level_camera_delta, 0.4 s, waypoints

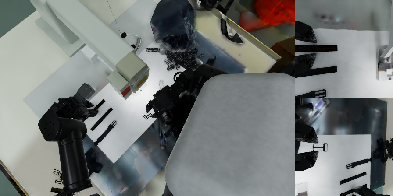R 13 829 137, -48 81 -33, -66 -9 75, 18. L -259 898 175, 24 94 24, 69 0 -72, 24. Camera 916, 0 97 24, 100 0 0

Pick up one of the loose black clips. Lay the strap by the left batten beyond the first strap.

R500500500500500500482 L501501499500501500508
